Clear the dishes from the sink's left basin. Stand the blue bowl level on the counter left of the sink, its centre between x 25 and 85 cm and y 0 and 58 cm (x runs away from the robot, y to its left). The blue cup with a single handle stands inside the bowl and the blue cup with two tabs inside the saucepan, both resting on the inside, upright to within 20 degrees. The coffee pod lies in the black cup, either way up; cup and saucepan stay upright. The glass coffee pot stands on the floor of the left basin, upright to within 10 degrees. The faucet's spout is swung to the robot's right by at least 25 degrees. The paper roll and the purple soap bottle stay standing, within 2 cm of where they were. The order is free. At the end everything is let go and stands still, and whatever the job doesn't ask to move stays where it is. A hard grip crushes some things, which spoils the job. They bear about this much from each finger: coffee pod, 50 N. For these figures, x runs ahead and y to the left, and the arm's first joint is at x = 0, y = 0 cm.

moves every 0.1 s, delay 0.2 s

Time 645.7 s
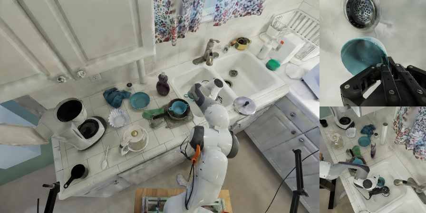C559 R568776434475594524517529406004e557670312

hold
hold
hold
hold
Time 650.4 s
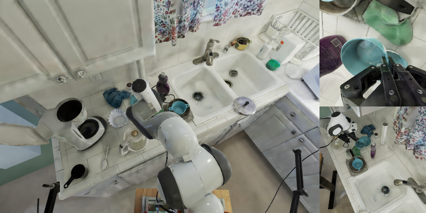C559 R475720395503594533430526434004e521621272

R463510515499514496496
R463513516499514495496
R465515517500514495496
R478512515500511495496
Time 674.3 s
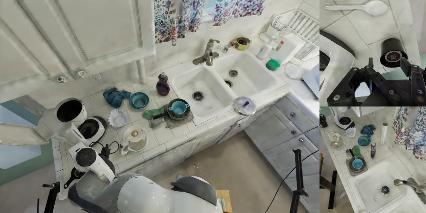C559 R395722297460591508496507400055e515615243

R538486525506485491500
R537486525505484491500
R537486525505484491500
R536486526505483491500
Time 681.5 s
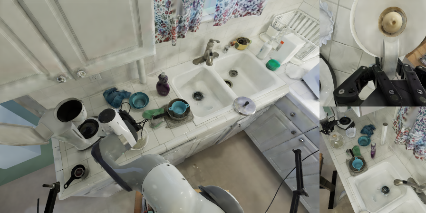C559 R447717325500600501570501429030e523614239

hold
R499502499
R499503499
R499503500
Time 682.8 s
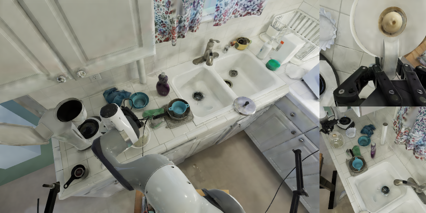C559 R452711329500600501568500426030e524614238

R536480533506509494490
R535482532506510494490
R535484533506511494490
R535484534506512494490
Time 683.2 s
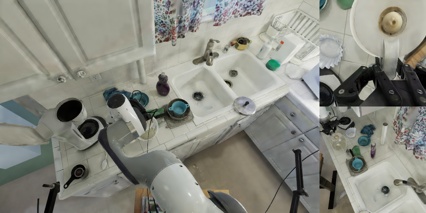C559 R462705338504600504562501422030e525614237

R534485534506512495490
R533487535506512495490
R533488537505512495490
R532490537505512495490
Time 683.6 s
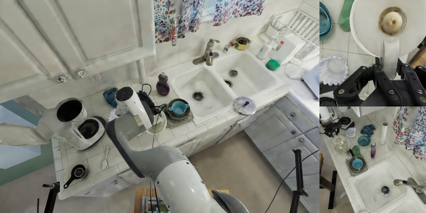C559 R473702347508599508555502416030e526614238

R532492539504512495490
R532493540504512496490
R531493540504512496490
R531494540504513496490
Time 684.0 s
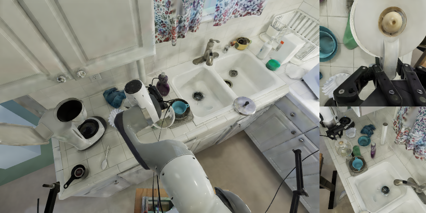C559 R484699356512599510546504411030e526614241

R531494541504513496490
R530495541504513497490
R531496541504513497490
R532496542504513497490
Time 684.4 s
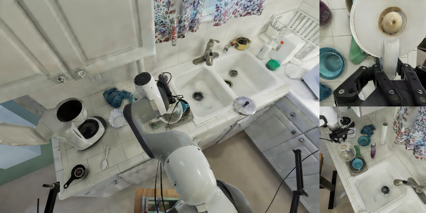C559 R495698365514598511536505407030e526614246

R531497542504513497490
R531497543504513497490
R530498544504514498490
R530498544504514498490
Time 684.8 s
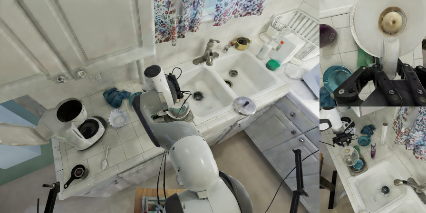C559 R506698374516598512526507404030e527615252

R530498544504514498490
R531499544503514498490
R531499543503513498490
R531500543503514498490
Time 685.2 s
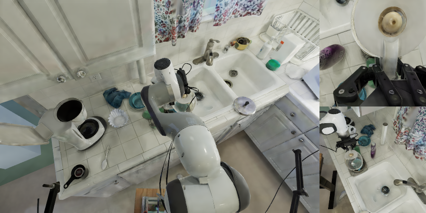C559 R516698384517598512514509401030e528616260

R531501543503514498490
R531502543503514498490
R531504543503514499490
R531507542503514499490
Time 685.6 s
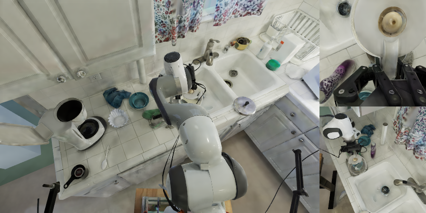C559 R527698394517598512502511401030e529619268

R531509542502515500490
R529513541502515500490
R528516541502515501490
R525520539501515502490
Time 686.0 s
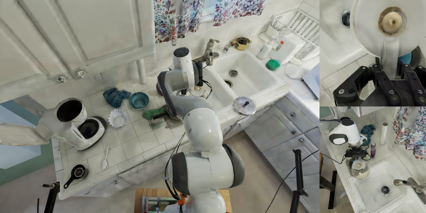C559 R537701404518598511490513401030e532623277

R524523538501514504490
R522526537501514504490
R521529536501514504490
R520532535500513504490
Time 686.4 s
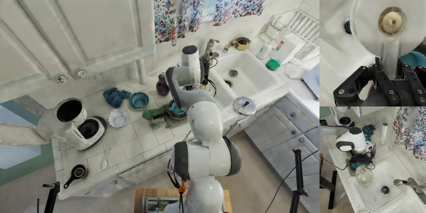C559 R547707412516598510477514404030e534629286

R518534534500513505490
R517536532500513505490
R516537530499512505490
R515538529499512504490
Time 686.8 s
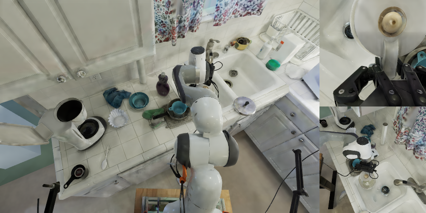C559 R555716419512599508466512407030e537637295

R514539528499512504490
R513540527499511504490
R512542525499511504490
R511543524499510504490
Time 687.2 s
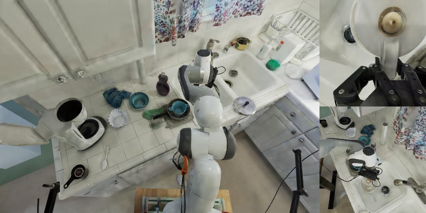C559 R561728425507600506457508410030e541646303

R510544523498510503490
R509544521498509503490
R507545520499509503490
R505546518499508502490
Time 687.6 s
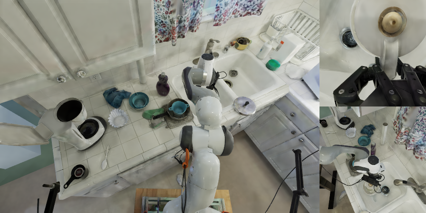C559 R566741429502600503450504414030e544658310

R504547516499507502490
R501533513499506501490
R499530511500505500490
R497527509500504499490
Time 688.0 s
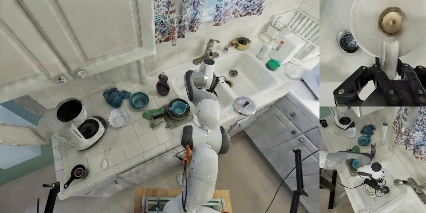C559 R569754432499600502445501416030e547670314

R496525507501504499490
R496518506501503499490
R496517507501503499490
R496515507502503499490
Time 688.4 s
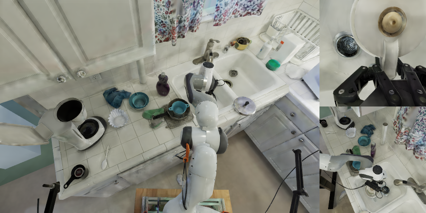C559 R569762433498600501444500417030e547677316

R496515508502503499490
R496515507502503499490
R496513507501503499490
R496512507502503499490
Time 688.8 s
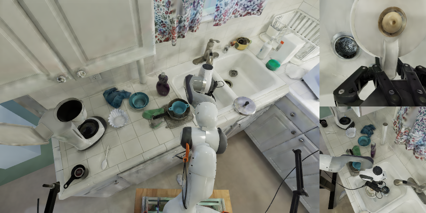C559 R569766433498600501444500417030e548679317

R496512507502503499490e497511502
R496513506502503499490
R496510506501503499490
R497508506501503498490
